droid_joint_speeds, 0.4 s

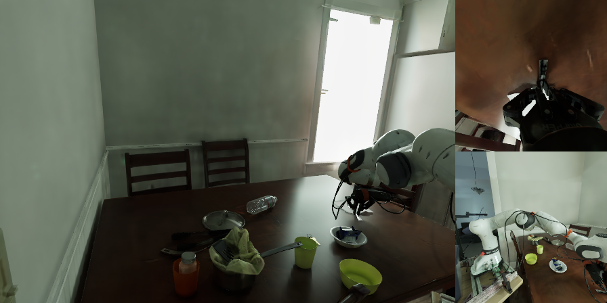R joints -51 74 -21 -53 27 136 -9, 384 -737 15, 8 -20 -98, 89 47 -2, 12. Camera 195 587 575, 59 -77 -23, -79 -62 4

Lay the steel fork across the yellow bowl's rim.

[0.00, -0.03, 0.01, -0.04, -0.03, 0.02, 0.01, 1.00]
